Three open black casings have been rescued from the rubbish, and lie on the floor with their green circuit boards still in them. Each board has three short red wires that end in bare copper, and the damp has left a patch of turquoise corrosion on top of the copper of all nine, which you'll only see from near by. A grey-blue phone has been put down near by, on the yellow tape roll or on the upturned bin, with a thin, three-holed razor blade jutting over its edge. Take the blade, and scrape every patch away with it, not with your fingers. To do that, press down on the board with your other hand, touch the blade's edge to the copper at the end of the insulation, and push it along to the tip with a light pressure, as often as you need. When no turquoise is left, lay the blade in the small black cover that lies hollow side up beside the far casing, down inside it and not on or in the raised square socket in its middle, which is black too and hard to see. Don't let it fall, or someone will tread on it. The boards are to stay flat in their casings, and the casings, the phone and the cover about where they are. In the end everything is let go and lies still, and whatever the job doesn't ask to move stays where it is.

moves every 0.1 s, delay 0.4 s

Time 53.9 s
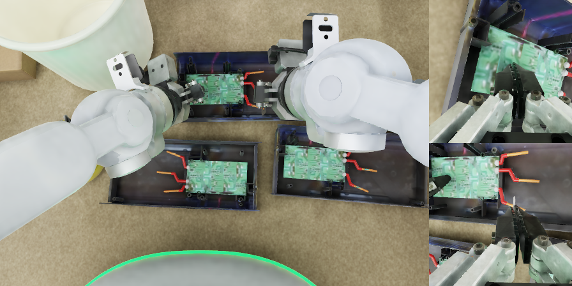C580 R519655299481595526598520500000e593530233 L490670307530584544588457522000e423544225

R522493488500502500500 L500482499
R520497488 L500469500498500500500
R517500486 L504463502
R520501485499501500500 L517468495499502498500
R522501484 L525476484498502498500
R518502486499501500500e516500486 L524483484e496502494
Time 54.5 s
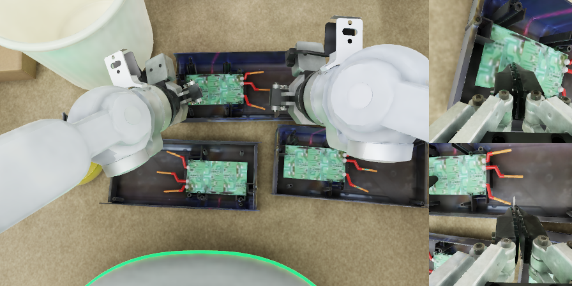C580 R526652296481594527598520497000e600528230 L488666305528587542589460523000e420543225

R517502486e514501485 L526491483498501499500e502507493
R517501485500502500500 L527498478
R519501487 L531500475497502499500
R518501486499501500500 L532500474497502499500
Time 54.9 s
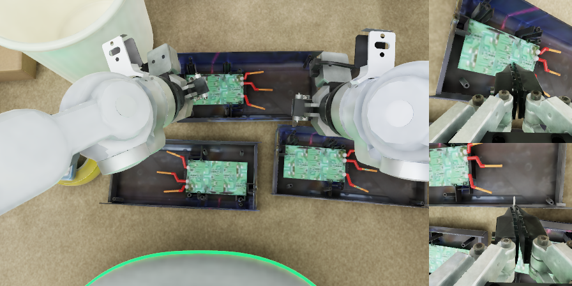C580 R534652292482594527598520496000e606527226 L495655302530587540589459522000e415540225

R519501486 L530501475497501499500
R519501486500501500500 L530501474497502499500
R519502485500502500500 L529501474497502499500
R519502484 L529501475e513511492
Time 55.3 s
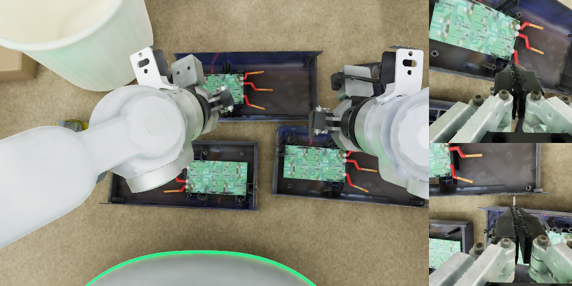C580 R542652287482594528598520493000e612525220 L506655294530588537589461523000e418543224

R518502485 L529501474497501500500e514512492
R519503486 L531501473496501499500
R518504486499501500500 L530500477497501499500
R518505486e509499486 L527501478
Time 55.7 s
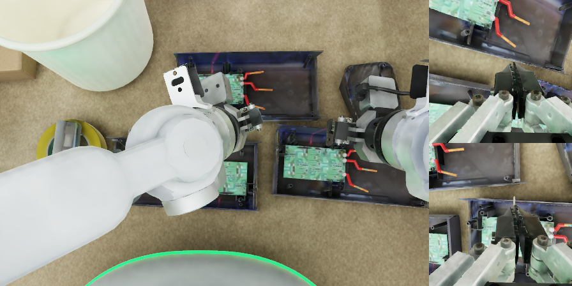C580 R550652283483594529597521491000e617523216 L517655285530589533590462523000e423546223

R510504490e506501489 L517502485
R508504491 L513504486498501499500
R507503493 L512506488
R509504493 L512506487
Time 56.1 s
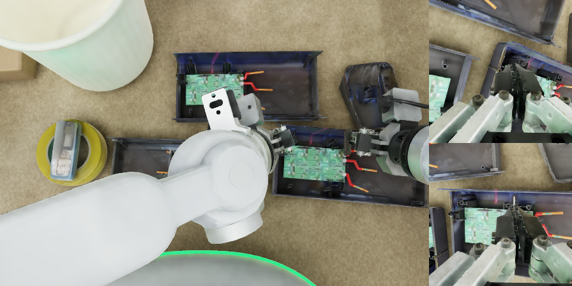C580 R557653278483594528597520490000e621522213 L527655277531590530589462523000e428549221

R507504493 L510506488
R507503494 L507505491499501501500
R507503494 L506505492
R506503495 L506504493
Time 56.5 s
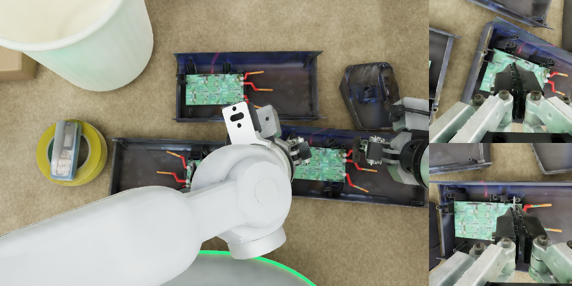C580 R559654277483594528597521490000e622521210 L532656273532590529589461523000e431550221

R505504494 L505504493
R506504494 L506504493499500500500
R505503495 L505503493
R504502496 L502502495
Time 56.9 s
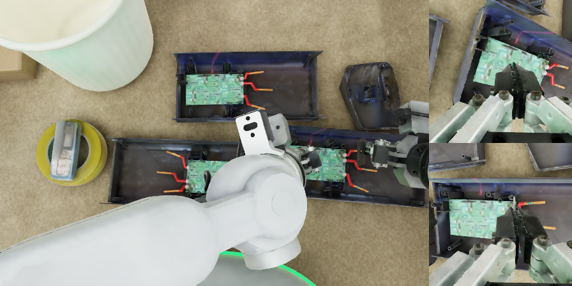C580 R561655276483594528597521490000e623521209 L534657271531591528590462522000e434551220

R502502497 L500502496
R501502497 L500502497
R501502497 L500502497
R501502497
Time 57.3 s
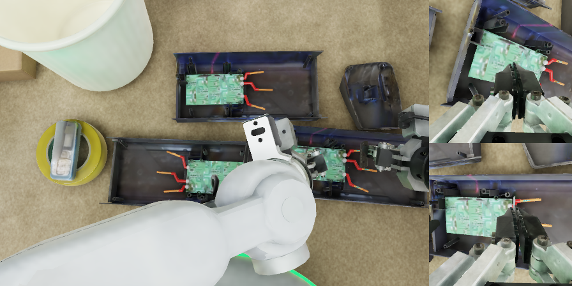C580 R562655275483594528597521490000e624521209 L536658270531591528590462523000e435552220

R501501498
hold
hold
hold
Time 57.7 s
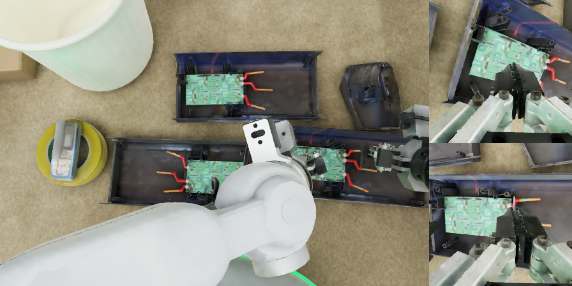C580 R562655275483594528597521490000e624521209 L536658269531591528590462523000e435552219

R500505501 L504511500
R500509503 L507521500
R498507503 L504517498
R497505503 L500516498
R497506503 L501516500
R498506503 L500517499
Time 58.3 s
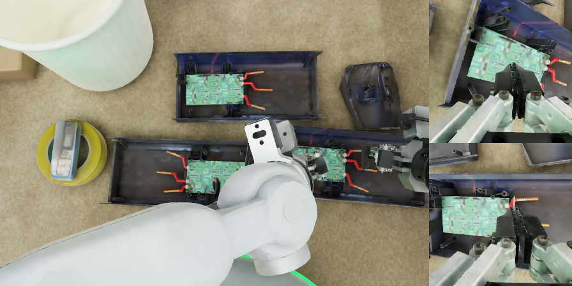C580 R563657275483595528597520490000e623521209 L538662269532591528590462523000e437552219

R498505502 L499513499
R498506502 L499508499
R497507502 L500505499
R497507502 L500504499
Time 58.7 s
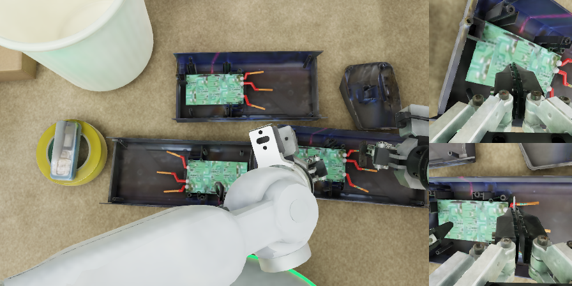C580 R563659276483594528597520490000e622523210 L538668269531591528590462523000e442554218

R498507501 L499503499
R498508500 L498504498
R498509499 L497504497
R498506500 L496504497
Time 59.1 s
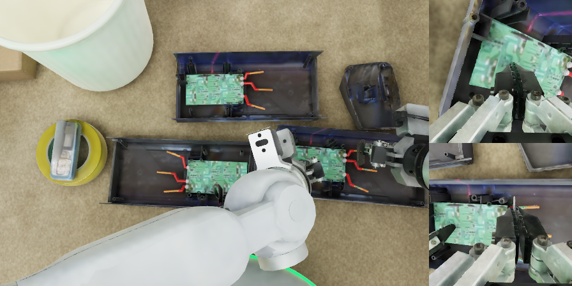C580 R562662277483594528597520490000e620525211 L538670269531591528590462523000e443554217

R498502500 L497504497
R498500501 L497504497
R497500500 L496504496
R497500500 L496504496
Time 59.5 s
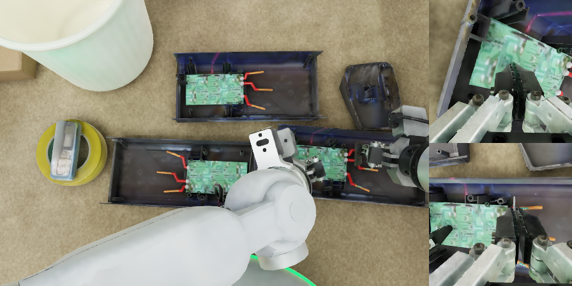C580 R562664277483595528597520490000e619526211 L539670269532591528590462523000e444554217

R497500500 L496504496
L496504497
L496504497
L496504496
L496504496
R501502501 L495504496
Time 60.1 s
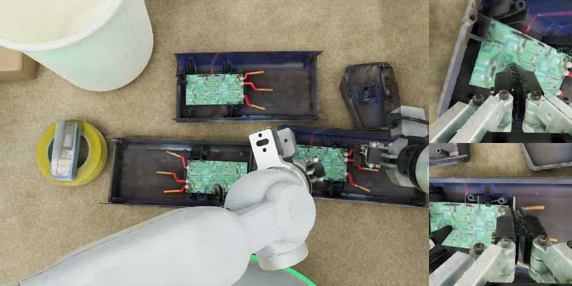C580 R562664277483595528597520490000e618526211 L539670269532590528589461522000e444554217

R502504502 L493505495
R504504502 L493505495
R505503500 L494505496
R507503500 L494505496
R510503499 L494505496
R514502499 L494505496
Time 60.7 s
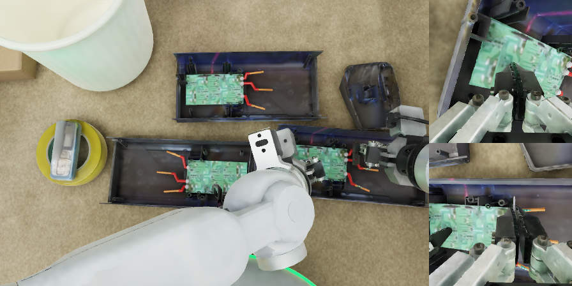C580 R562665278483594528597521490000e618527212 L538670269532590528589461522000e443554217

R517502499 L494505496
R520502498 L494505496
R519502498 L494505496
R518496499 L494505496
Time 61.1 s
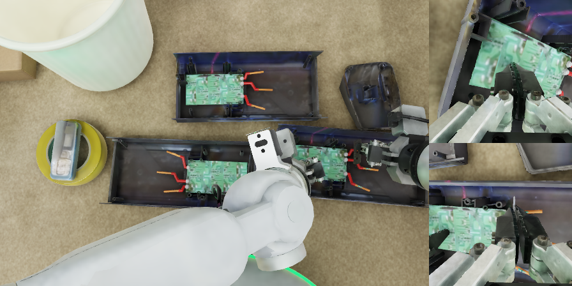C580 R563666278481594528597522491000e618526211 L538670269532590528589461522000e443554217

R515490499 L494505496
R502494488 L493505496
R484501477 L493505496
R482505475 L494505496
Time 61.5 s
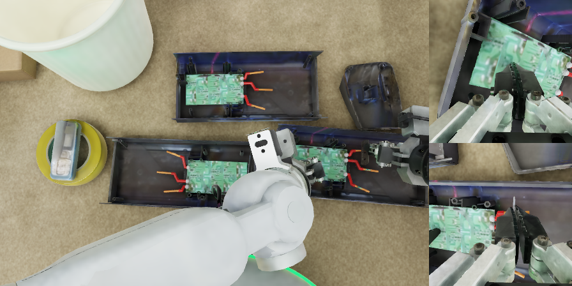C580 R569665277482594528597521490000e620525210 L539670269532590528589461522000e443554217

R492506486e499507492 L494505497
R499506498e498507495 L494505497
R502505501 L494505497
R504503500 L494505496
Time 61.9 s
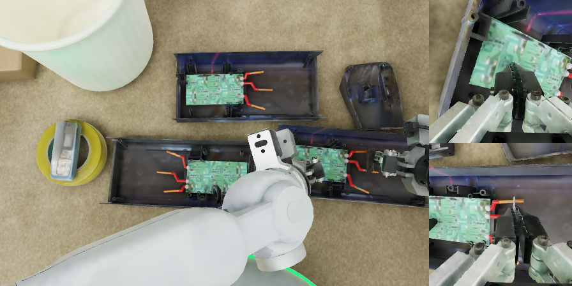C580 R566665270483595528597520490000e621525208 L538670269532590528589461522000e443554217

R508502500 L494505496
R511502499 L494505497
R515502498 L494505497
R519502498 L494505497
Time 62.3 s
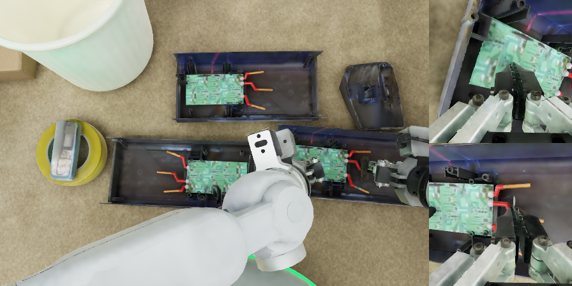C580 R566667270483594528597521490000e621526207 L538670269532590528589461522000e443554217

R520502497 L494505497
R519502497 L494505497
R517496498 L494505497
R514490499 L493505497
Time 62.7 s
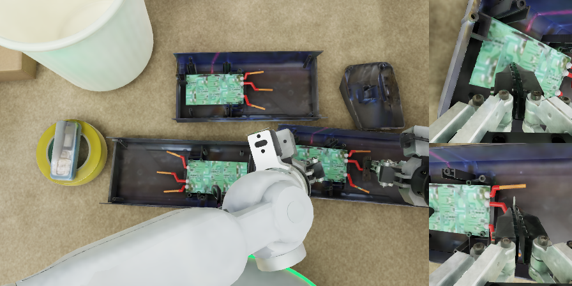C580 R569667270482594528597522491000e622525206 L539670269532590528589461522000e443554217

R496490496 L493505497
R475492493 L493505497
R465496489 L494505497
R464499487e493513496 L494505497
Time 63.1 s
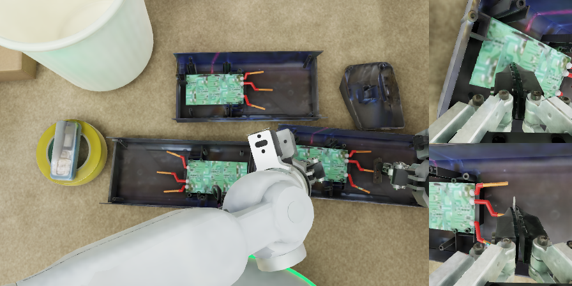C580 R574665269484595528598520490000e623524205 L539670269532590528589461522000e443554217

R478503492e495511495 L494505497
R491505497 L494505497
R502504500 L494505497
R505503500 L494505497
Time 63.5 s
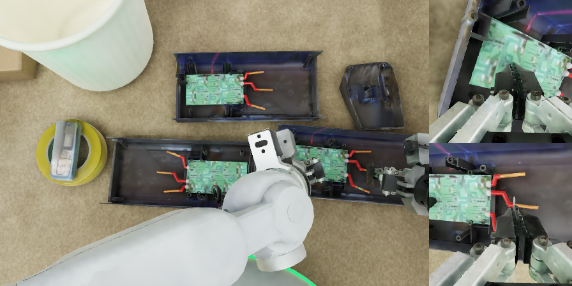C580 R564664266484595528598519490000e623525204 L539670269532590528589461522000e443554217

R507502499 L494505497
R510502498 L494505497
R514502496 L494505497
R517502495 L494505497
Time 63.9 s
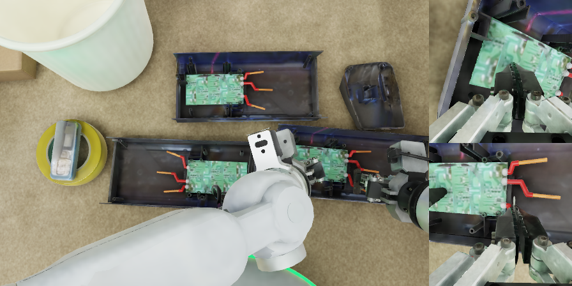C580 R562666264482594528597521490000e622527203 L539670269532590528589461522000e443554217

R518502496 L494505497
R518501497 L494505497
R516496498 L494505497
R514490499 L494505497
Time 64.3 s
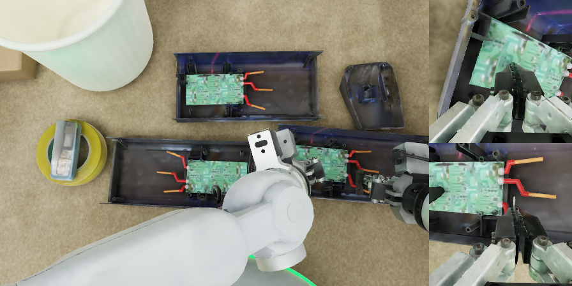C580 R564666264482594528597522491000e623526202 L539670269532590528589461522000e443554217

R502484495 L494505497
R495483494 L494505497
R494485493 L494505497
R495487496 L494505497
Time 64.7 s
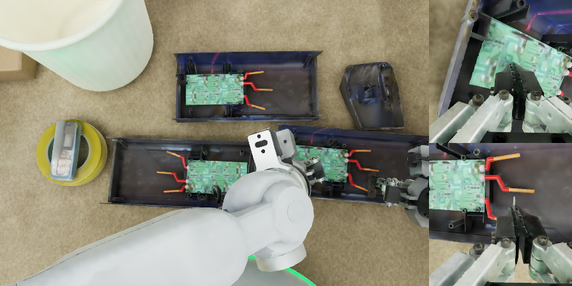C580 R569665262483595528597520490000e625524201 L539670269532590528589461522000e443554217

R497489497 L494505497
R497491498 L494505497
R499492499 L494505497
R499492499 L494505497
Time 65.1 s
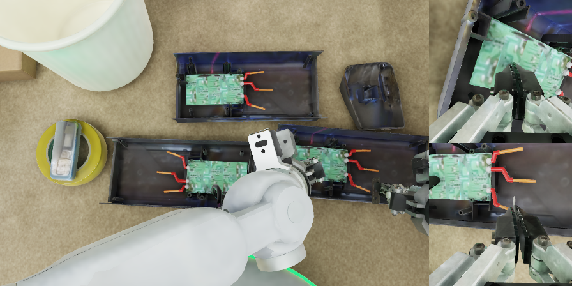C580 R567659259483595527597520490000e628521199 L539670269532590528589461522000e443554217

R499492499e503498493 L494505497
R498492499e503499493 L494505497
R500496499 L494505497
L494505497
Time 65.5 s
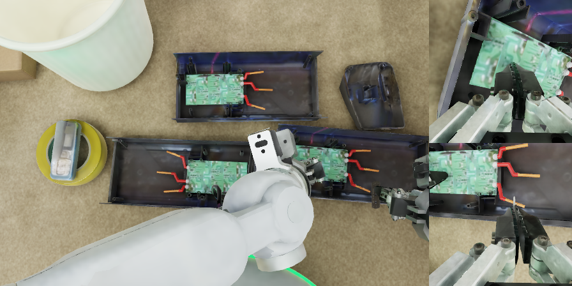C580 R566657258483595527597520490000e629520198 L539670269532590528589461522000e443554217

R502499501 L494505497
R502499501 L494505497
R502499501 L494505497
L494505497
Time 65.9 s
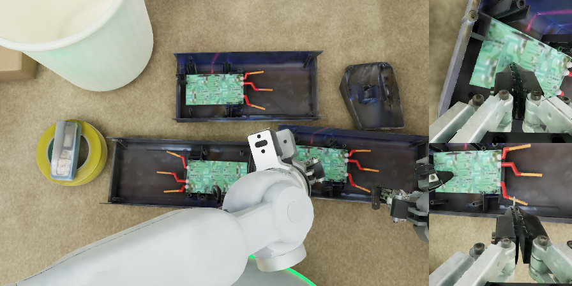C580 R565655258483595528597521490000e630519197 L539670269532590528589461522000e443554217

L494505497
L494505497
R500499503500508500500 L497501498
R500497507501515500500 L501496500
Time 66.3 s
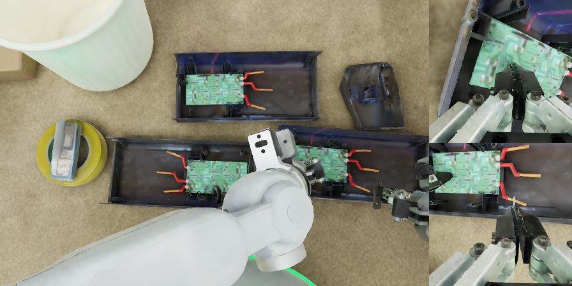C580 R567655258484595528597520488000e629520196 L539670269532590528589461522000e443554217

R498497511501517501500 L500485500
R497498513500517502500 L501473501
R500499515501518501500 L498466505
R502500514501518500500 L496465508
R502501512500518501500 L487470508
R503500515501518501500 L483473508
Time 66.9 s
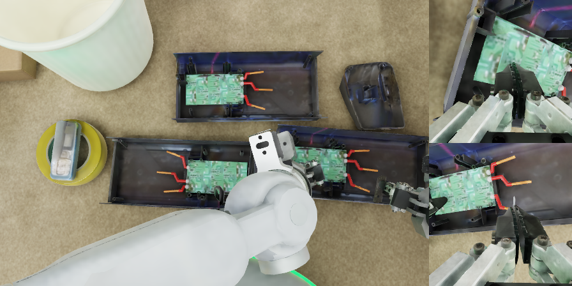C580 R567654262491594532591521465000e628522196 L537665267530592527590464523000e439553218

R505500517501518500500 L480476508
R504501517500518500500e489517498 L480476508
R504501518500518501500e488518498 L479476508e473493495
R504501517501518501500 L479476508e474493493
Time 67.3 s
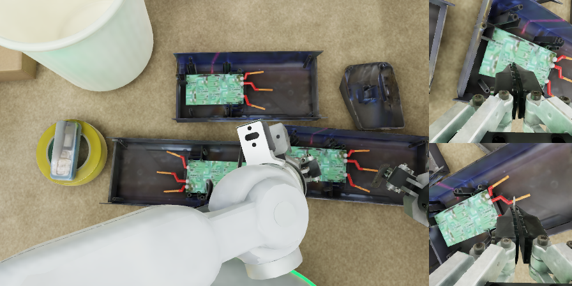C580 R569653268499594535579522442000e625527196 L530656269530591527590463523000e429550219

R506501517501518500500 L489484505
R504501516500518501500 L499493502
R504501517501519501500 L505496500
R505500518501519501500 L504496501
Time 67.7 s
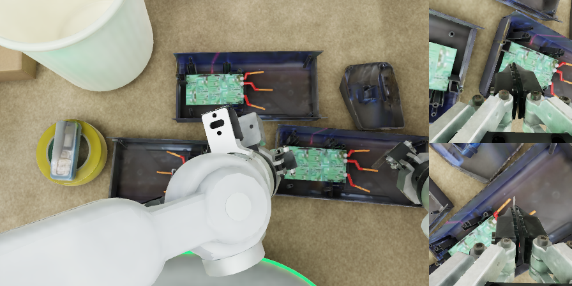C580 R572653274507594535564523426000e621532197 L521649271530591527590463523000e421548218

R504500517500518501500 L504496501
R505500518501518500500 L503497501
R504500518501518500500e477519502 L502498501
R502501515500518501500e475521500 L502498501
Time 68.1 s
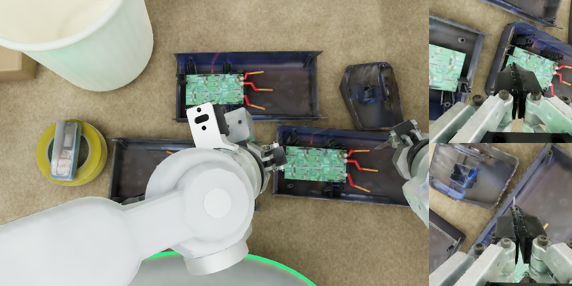C580 R574654279515594532542524412000e615537199 L520648271530591527590463523000e418547218

R502503515500518502500 L501499501
R502504515500514501500
R502503514500511500500
R500501510500507500500e483511500
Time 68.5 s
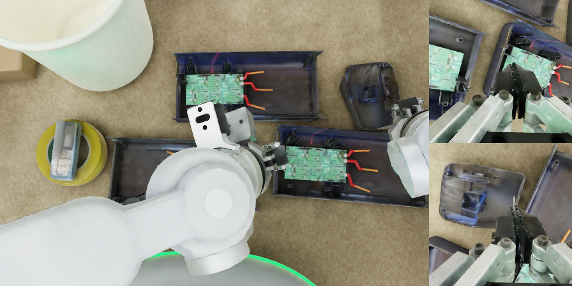C580 R576654287523593528515525404000e607543202 L521648271531591528590463523000e418547218

R499502507500506500500e483513497
R498504504500508501500
R499504505500508501500
R499503506500507501500
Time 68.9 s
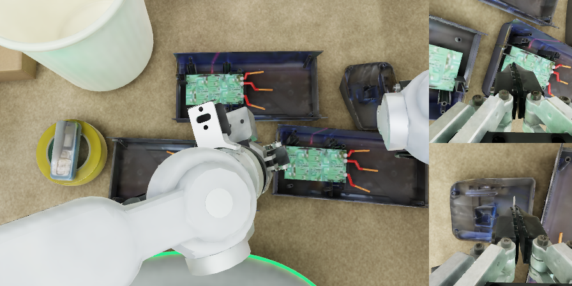C580 R577654292526593525503525403000e600547203 L521647271531591528590463523000e418547218

R499502508500507500500e481510500
R498502506500505500500e480511498
R496503501499503502500
R499503498
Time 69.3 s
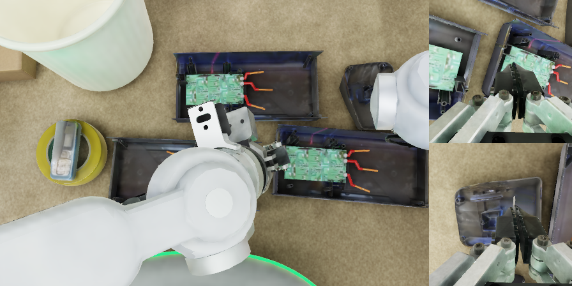C580 R577655294528593523494526404000e595550204 L521647271531591528590462523000e418547218

hold
R498501499
R498501499
R498501499
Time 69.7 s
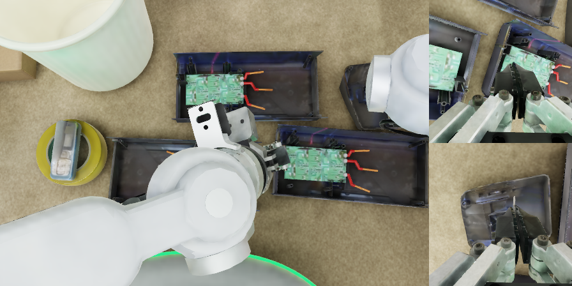C580 R577655296529593522490526404000e591553204 L521647271531591528590462523000e418547218

R498501499
hold
hold
hold
hold
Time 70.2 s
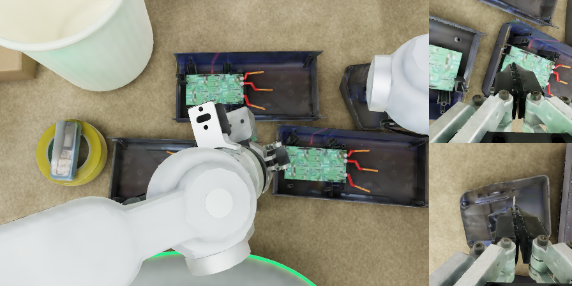C580 R576656295529593521489525404000e591553204 L521647271531591528590462523000e418547218

R501511500500499500500
R502520500500498500500
R503521498
R503518498500499499500e485509494
R502515500e484509493
R500514497
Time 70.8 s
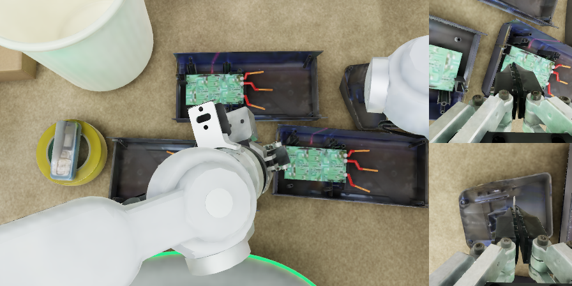C580 R576659296528593522491526404000e589554204 L521647271531591528590462523000e418547218

R502511498
R502508499
R501508500500499500500
R501507500
